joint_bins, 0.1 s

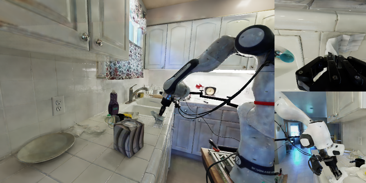R joints -6 -2 -29 -143 26 156 -52, 442 -296 45, 33 -1 -94, 10 99 2, 5. Camera 434 567 383, 22 -96 -16, -97 -22 3

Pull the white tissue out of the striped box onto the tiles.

128 128 128 128 126 128 130 0
